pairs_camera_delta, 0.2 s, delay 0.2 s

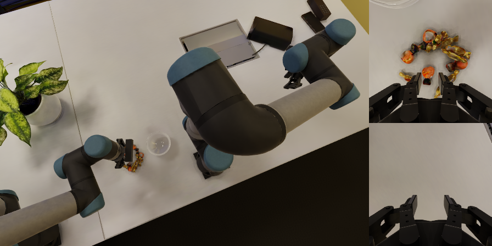R 455 -186 806, 1 28 96, 19 -94 27, 46. L -291 156 886, 0 28 96, 5 96 -28, 30. Camera 941, 0 -28 -96

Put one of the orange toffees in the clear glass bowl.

R: position x=+0 y=+0 z=+0 rotation rx=+0.0 ry=+0.1 rz=+0.0 grip=+1 | L: position x=+2 y=+5 z=+28 rotation rx=+0.2 ry=+0.2 rz=-0.1 grip=-1
